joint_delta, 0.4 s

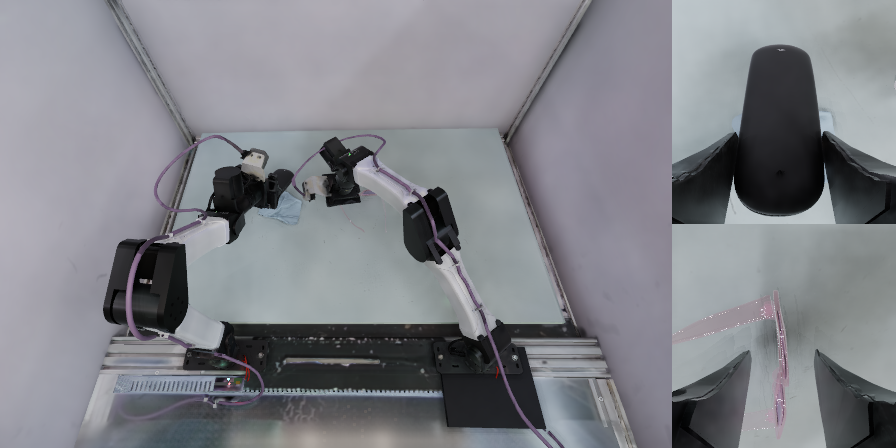R joints 37 146 131 -56 1 -66, 471 1 37, 29 19 -94, 93 19 32, 46. L joints -6 89 44 20 12 6, 430 228 127, 87 -30 -40, -32 -95 0, 61. Camera -122 12 854, 51 3 -86, 1 -100 -3

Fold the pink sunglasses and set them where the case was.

R501493494503503500454 L500500500500500500459
